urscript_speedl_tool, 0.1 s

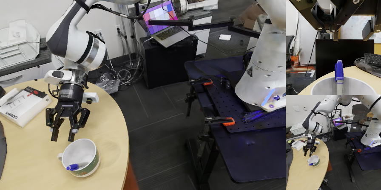R -293 452 295, -8 40 -91, -100 -1 8, 51. Camera 645, -8 70 71, 99 11 0

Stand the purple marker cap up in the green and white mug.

speedl(in_tool([0.021, 0.002, -0.019, 0.00, 0.00, 0.00]), a=5)
rq_move(111)
